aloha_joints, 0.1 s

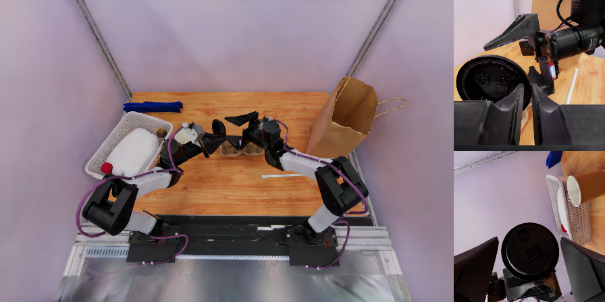R joints 32 94 49 35 -17 102, 364 18 228, 65 74 -16, -29 5 -96, 86. L joints -26 79 30 60 33 -6, 308 43 239, 49 -86 16, -87 -49 1, 11. Camera -172 12 954, 51 1 -86, 1 -100 -1
[-0.462, 1.387, 0.519, 1.053, 0.584, -0.104, 0.12, 0.562, 1.635, 0.862, 0.607, -0.293, 1.782, 1.00]

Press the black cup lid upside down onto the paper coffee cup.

[-0.466, 1.387, 0.519, 1.059, 0.573, -0.099, 0.04, 0.557, 1.648, 0.870, 0.610, -0.319, 1.780, 0.99]
